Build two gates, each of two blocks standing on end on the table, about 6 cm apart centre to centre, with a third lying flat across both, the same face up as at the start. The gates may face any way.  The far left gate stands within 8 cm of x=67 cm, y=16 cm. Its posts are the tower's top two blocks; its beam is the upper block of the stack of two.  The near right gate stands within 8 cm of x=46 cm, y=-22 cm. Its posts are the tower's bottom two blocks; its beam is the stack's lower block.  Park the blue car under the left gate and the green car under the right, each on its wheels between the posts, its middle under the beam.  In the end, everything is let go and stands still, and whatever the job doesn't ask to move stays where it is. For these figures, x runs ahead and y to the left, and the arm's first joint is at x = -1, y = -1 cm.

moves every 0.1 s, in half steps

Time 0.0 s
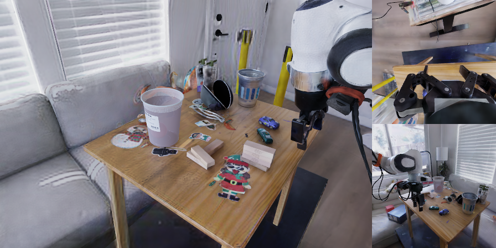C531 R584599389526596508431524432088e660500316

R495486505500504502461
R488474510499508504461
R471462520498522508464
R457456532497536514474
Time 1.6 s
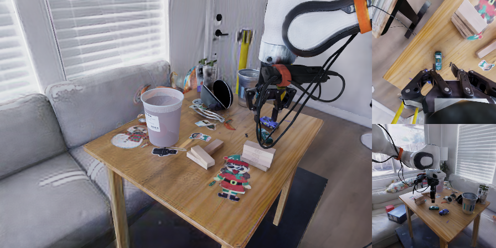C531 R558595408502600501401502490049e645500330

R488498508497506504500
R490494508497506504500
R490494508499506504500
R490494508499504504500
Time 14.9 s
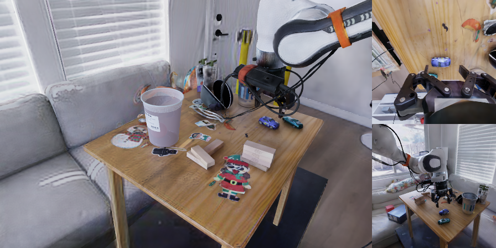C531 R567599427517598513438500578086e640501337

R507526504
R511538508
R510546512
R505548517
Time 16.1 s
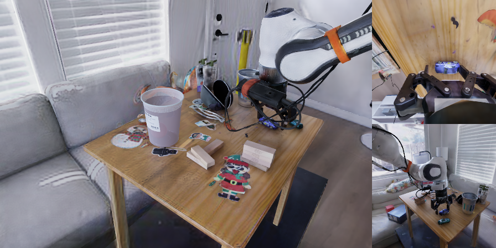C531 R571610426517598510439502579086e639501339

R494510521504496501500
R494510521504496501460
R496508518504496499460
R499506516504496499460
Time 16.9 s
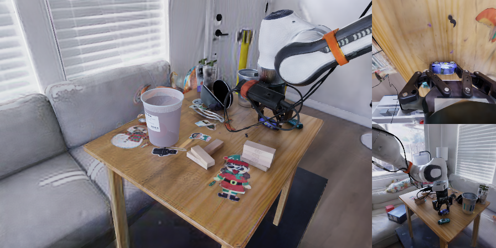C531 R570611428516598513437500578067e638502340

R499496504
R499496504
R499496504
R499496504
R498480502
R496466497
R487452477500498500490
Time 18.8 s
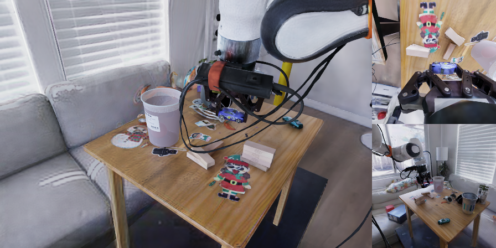C531 R527581387505597522407497535067e635501331

R337484439493456494490
R338504456495458495490
R340520466495460495490
R358542476495464495490
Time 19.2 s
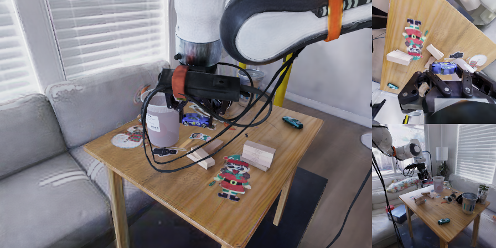C531 R504582380501597522401497515067e621507338

R372558485495466495490
R398570491497468495490
R416576492497470495490
R436574493498476498490
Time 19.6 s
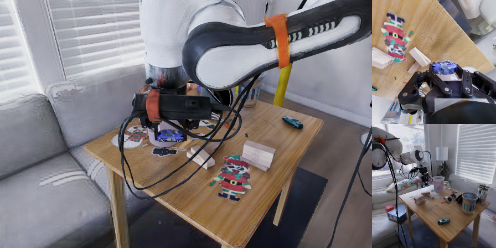C531 R490593380501598521400500500067e608515344

R451570492498482500490
R465560491500486502490
R476552489500490502490
R486538489500492502490
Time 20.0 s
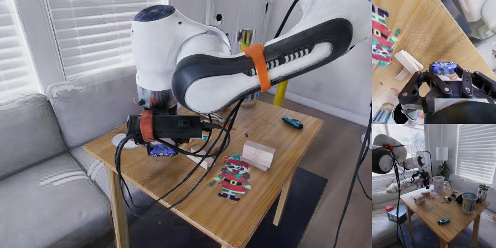C531 R486604380500598520400501495067e604519347

R492528488
R497514487
R501506488
R501500488
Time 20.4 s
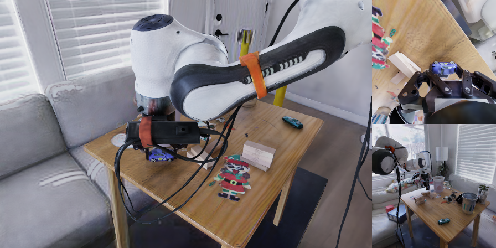C531 R485607380499598520400500494067e602520348

R502498488
R502498488
R502498488
R504498491
R506496493
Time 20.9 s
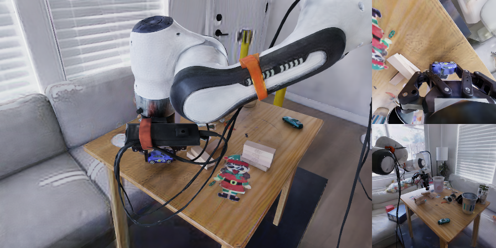C531 R484608379499598520400500493067e602520347

R507494497
R506494501
R506494501
R504496503
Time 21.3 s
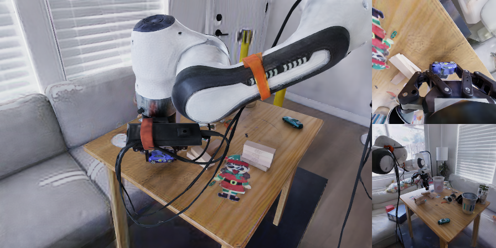C531 R485607379498598520400500492067e603519347

hold
hold
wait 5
R502508502500504500490
R505514505
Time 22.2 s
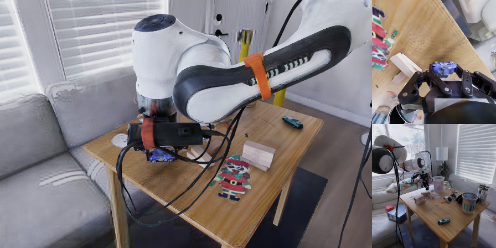C531 R485607379499598521400500492067e603519347

R507520506500506500490
R505524503500506500490
R504522501500506500490
R500518498500506502490
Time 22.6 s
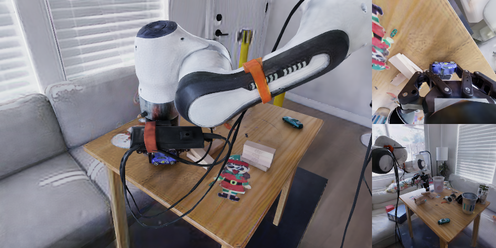C531 R487610380499598521400501493067e603519347

R498512498500506502490
R496508497500506502490
R498504498500506500490
R496504497500506500490
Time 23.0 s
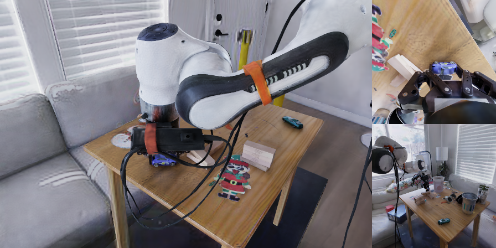C531 R487610380499598521400500493067e603519347

R498504500500506500490
R498504500
R498504500
R498504500
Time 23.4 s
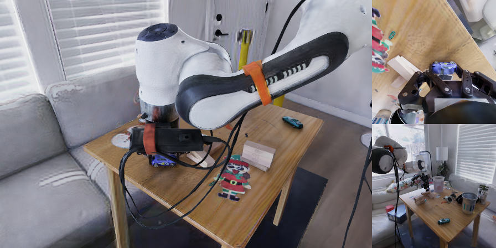C531 R487610380499598521400500495067e603519347

R498502500500500500519
R498500500500500500519
R498500502500500500519
R498500502500500500513
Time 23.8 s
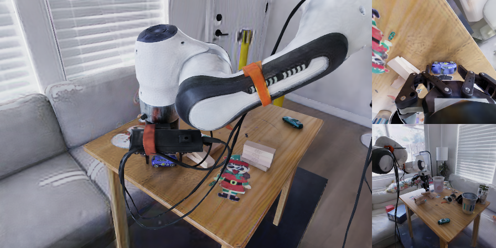C531 R487611380499598521400500495081e603519347

hold
hold
hold
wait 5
R498480498
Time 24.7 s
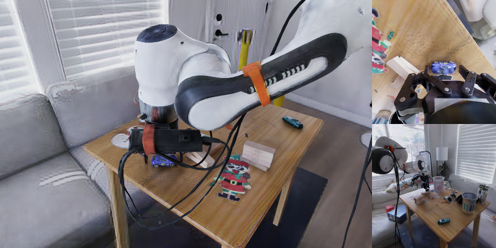C531 R486611380499598521400500495086e603519347

R499460496
R504420489502492498500
R513388484506482499500
R536360473513466499465
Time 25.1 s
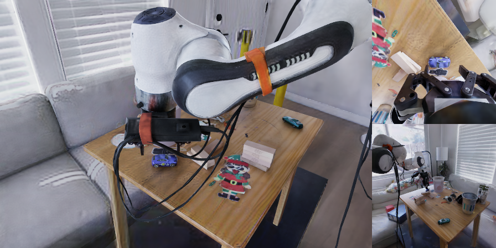C531 R484601379497597522400498492084e605517345

R557344463518454500465
R596354453520446500467
R630376446524442501477
R668418450524440503486
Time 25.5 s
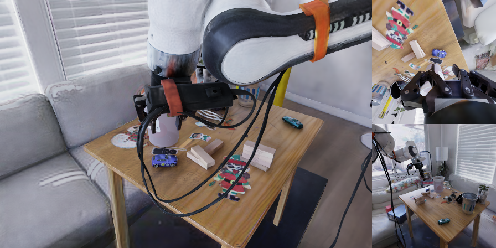C531 R491578372488595530406498467053e619508337

R690452452522440505495
R711488469521442508500
R721510481520444510500
R724530502519444514500
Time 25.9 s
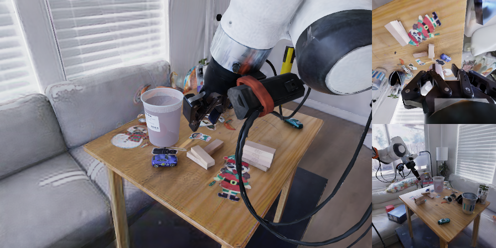C531 R509573366476591533418500443050e642500322

R722540512519444516500
R703548518514448519500
R682552518512452519500
R650554517506460518500
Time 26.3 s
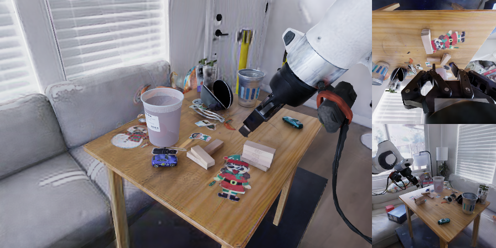C531 R538579371462586534437503422050e672503310

R622556513505468515500
R585550506501478513500
R555546499500486510500
R532532494498490508500
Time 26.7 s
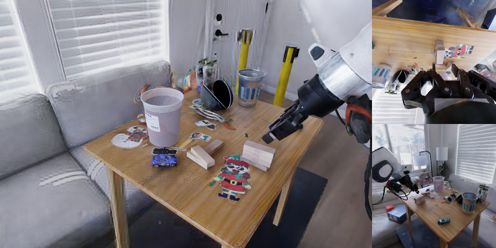C531 R549585374456584532445503417050e683507309

R518520492496494507500
R512510492496494507500
R511506494497496505500
R511506494497496505500
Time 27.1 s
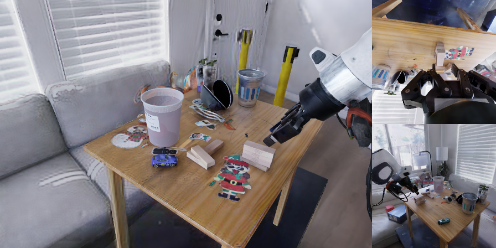C531 R550586374455584531446502416050e684507309

R511506494497496505500
R511504494497496505500
R509502496
R505500495
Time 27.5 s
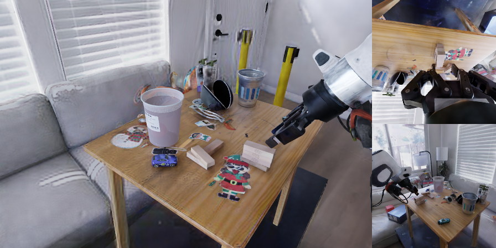C531 R551587374453583529447500415050e686508309

hold
hold
hold
hold
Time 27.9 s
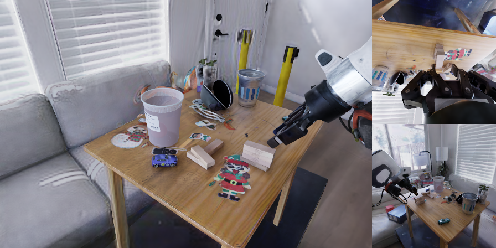C531 R552587373452583529447499415050e687509308

hold
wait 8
R497498504
R497498504
R498496502
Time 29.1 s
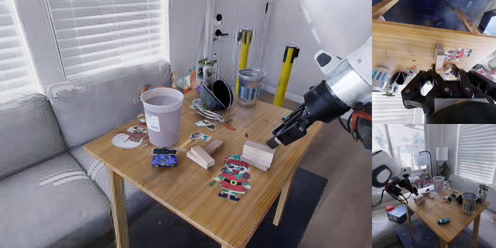C531 R551587373452583529447499415050e687509309

R500498502
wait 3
R497512505
R494526509
R492538511
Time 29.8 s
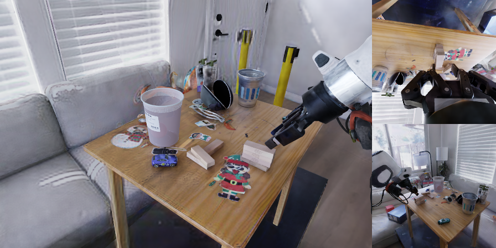C531 R550588373452583529448499415050e685508309

R493546513
R498546512
R500542508
R503532505
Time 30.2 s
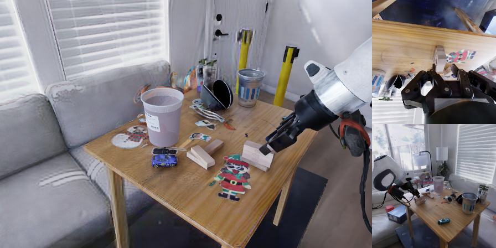C531 R549594375452583528447499415050e680505311

R505524503
R508514502
R508510502
R510506502
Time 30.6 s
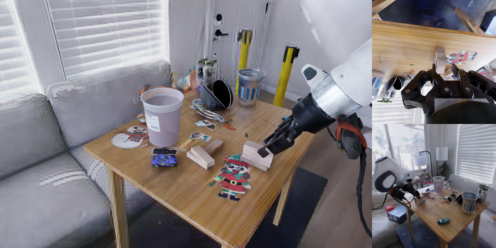C531 R548595375453583528447498415050e678505312

R510506500
R510506500504500501460
R510506500504500501460
R510506500504500501460
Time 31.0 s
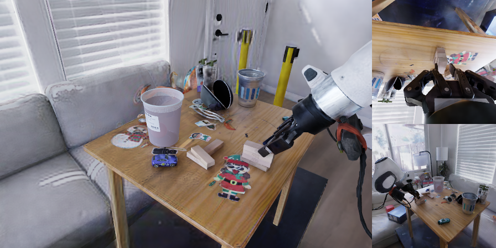C531 R549596375452583528447499415033e678505312

R508502500504500499462
R506498499502500500471
R504498499502500500476
R504498499500500500476
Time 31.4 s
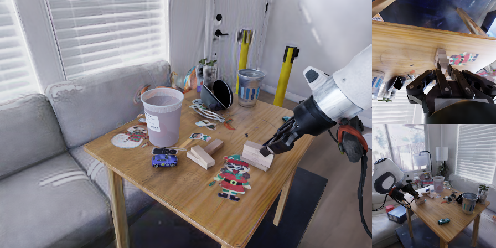C531 R549596375452583529448500415024e678505311

R502498500500500500476
hold
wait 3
R500484500
R498470500
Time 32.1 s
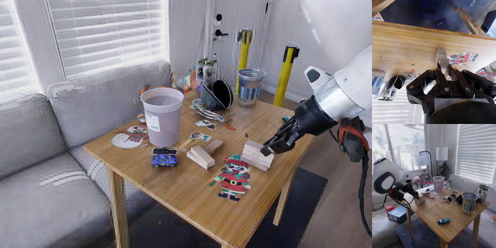C531 R549596375452583530448500415024e679505311

R484458488495492493490
R468452477492484488490
R452454465488466477490
R441460461484450468490
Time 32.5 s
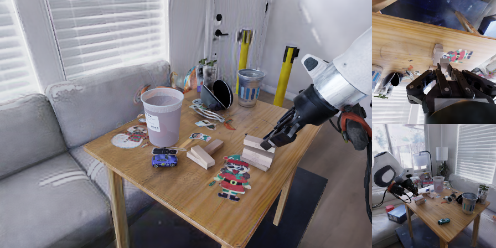C531 R548589373455586525454502411024e681505314

R430470463482440459490
R420476465481434455490
R410484469484432452490
R406488472486430450490
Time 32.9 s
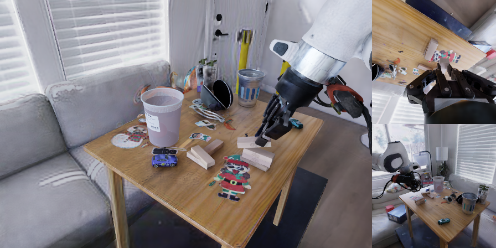C531 R541584369469595508483503402024e672502324

R401492475490430449490
R399492477493430447490
R396492478499430449490
R394494480501430449490
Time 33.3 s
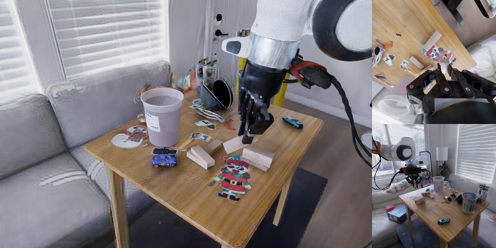C531 R532582367492600503516504401024e651500329

R393496484504430450490
R396496490510428451490
R396496497516428452490
R398498499520428453490
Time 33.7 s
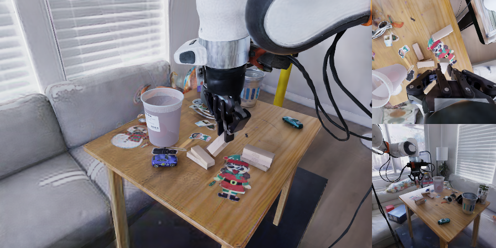C531 R523581367511599509544503410024e630502331

R399500503524430456490
R401500506525430458490
R402502508527430461490
R406504509529430461490
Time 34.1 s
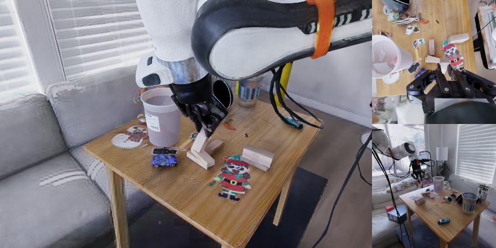C531 R512580371524592531571505430024e613509329

R410506512532432466490
R416510511531434468490
R422512510532438472490
R426514511529440478490
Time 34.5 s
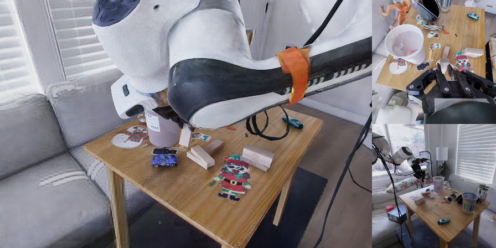C531 R502579376524580556590503456024e604515326

R430518512528442481490
R438522512526444485490
R451526508525448487490
R458530503523452488490
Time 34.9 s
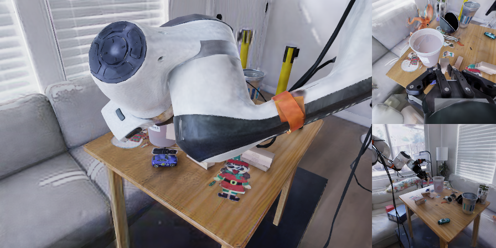C531 R492579383511565575598503483024e602516325

R467530503519458490490
R471530502516460491490
R477532503512468492490
R478536506508472493490
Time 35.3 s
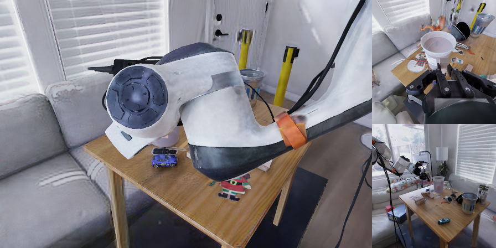C531 R487582386501557582600502498024e603515325

R486540499503480495490
R491544492499486496490
R495536485497490495490
R496528481496492497490
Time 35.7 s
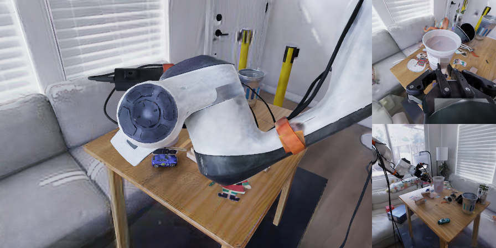C531 R486585389497555584600501504024e603515325

R494522480496494499490
R494520480496494499490
R496518481496494499490
R496518481496494499490
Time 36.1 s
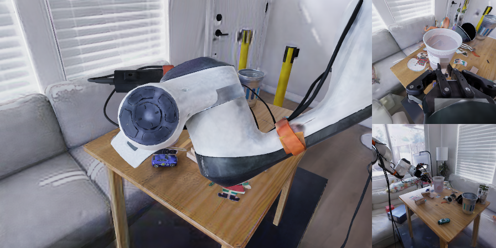C531 R485586388496555583600500505024e603515325

R499532484
R501542486
R502540490
R499534494
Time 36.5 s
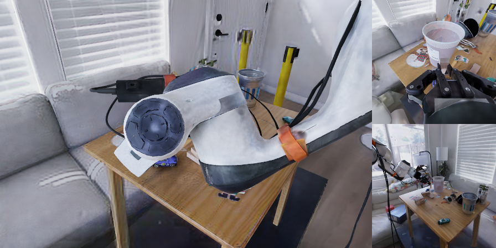C531 R486591387495556583600500507024e603515325

R497522495
R495512497
R493508496
R493506496
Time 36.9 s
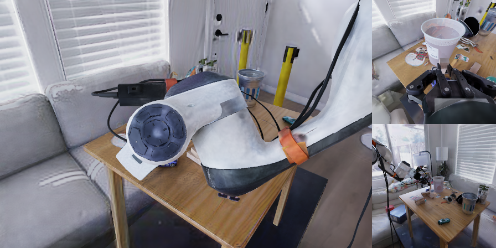C531 R487593387495556582600500507024e603515325

R493506496
R493506496
R493506496
R492504498
R494502499
